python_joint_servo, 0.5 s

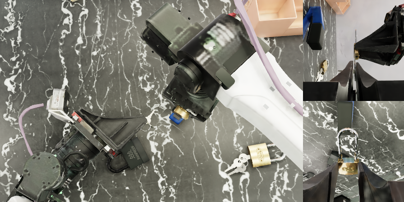R joints 38 113 108 -83 9 78, 295 -74 147, 13 -12 -98, -65 -76 1, 29. L joints -34 100 18 79 14 -90, 278 21 134, 67 -74 -3, 2 -2 100, 1. Camera 160 10 750, 24 -3 -97, -10 -100 1
right.servo_j([0.659, 1.972, 1.884, -1.454, 0.165, 1.358])
right.gripper.move(0.029)
left.servo_j([-0.602, 1.739, 0.322, 1.383, 0.243, -1.573])
left.gripper.move(0.001)

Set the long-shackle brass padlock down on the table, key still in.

right.servo_j([0.654, 1.974, 1.906, -1.488, 0.216, 1.424])
right.gripper.move(0.000)
left.servo_j([-0.685, 1.777, 0.384, 1.359, 0.242, -1.573])
left.gripper.move(0.000)
